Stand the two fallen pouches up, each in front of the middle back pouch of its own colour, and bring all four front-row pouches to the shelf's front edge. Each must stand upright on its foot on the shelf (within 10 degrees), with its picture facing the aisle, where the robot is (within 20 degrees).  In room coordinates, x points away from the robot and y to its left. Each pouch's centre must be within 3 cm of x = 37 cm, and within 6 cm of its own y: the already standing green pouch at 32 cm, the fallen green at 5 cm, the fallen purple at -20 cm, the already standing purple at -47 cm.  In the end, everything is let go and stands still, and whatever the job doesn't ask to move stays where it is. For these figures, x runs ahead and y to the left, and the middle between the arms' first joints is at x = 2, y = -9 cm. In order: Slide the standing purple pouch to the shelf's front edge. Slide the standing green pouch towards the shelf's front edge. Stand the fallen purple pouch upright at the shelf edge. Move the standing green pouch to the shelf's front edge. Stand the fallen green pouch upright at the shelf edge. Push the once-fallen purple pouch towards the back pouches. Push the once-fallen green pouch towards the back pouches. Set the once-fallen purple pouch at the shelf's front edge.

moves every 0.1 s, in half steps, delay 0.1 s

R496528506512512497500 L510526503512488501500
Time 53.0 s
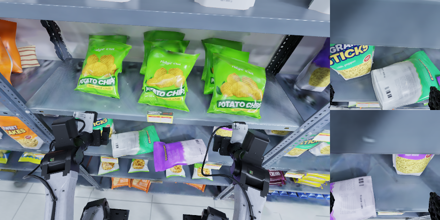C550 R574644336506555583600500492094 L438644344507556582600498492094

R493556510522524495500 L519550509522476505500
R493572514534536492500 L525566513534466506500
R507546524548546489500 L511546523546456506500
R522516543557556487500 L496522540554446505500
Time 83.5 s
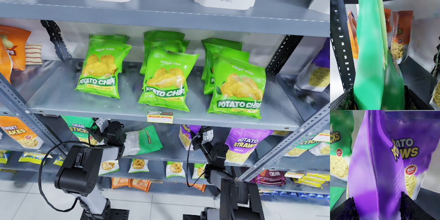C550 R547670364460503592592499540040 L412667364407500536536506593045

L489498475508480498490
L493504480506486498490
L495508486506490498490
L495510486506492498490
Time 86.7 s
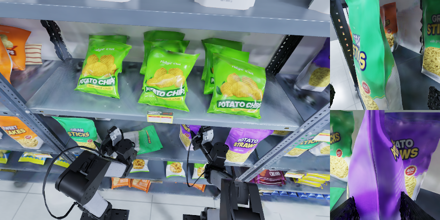C550 R547669364460502592592499540039 L431674353415501553552520583093

L562500497471532522500
L564504499467534524500
L564512499463534526500
L564516497461534526500
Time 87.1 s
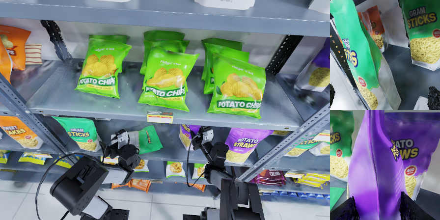C550 R547669364460502592592498540039 L440674351423501564560535571093

L566520497459534526500
L566526495457536528500
L568528494457534528500
L570528496459534528500
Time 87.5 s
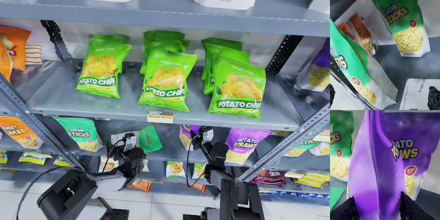C550 R547669364460502592592498540039 L448677349434505575565555552093

L570524496461532526500
L570520498465530524500
L570516496467528524500
L568518496469528526500
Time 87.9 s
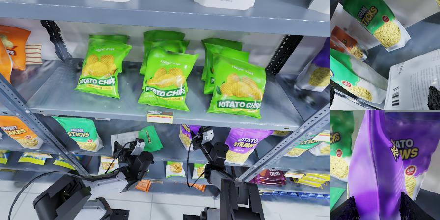C550 R547669364460502592592498540039 L459682347447514584561575526093

L568520494469528526500
L566526495469526528500
L568526496470526530500
L568528496472524530500
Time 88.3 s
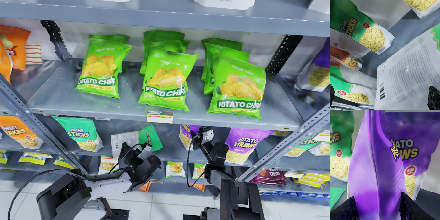C550 R547669364460502592592498540039 L466686345456519587553585508093

L568528496474524531500
L570530496474524533500
L570530494474526535500
L568528496476524533500
